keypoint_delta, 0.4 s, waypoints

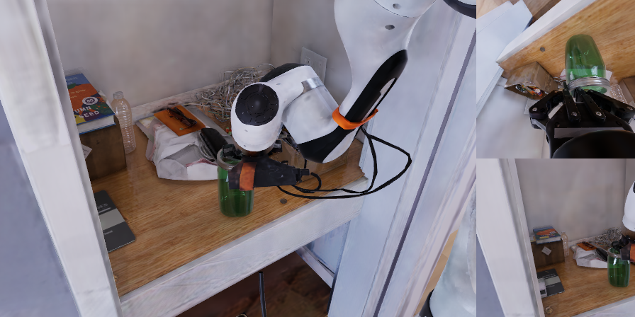R 34 599 795, 1 78 62, -100 6 -7, 14. Camera 756, 0 60 80, 100 0 0

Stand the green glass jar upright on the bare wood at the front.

R491496501476504498505500499
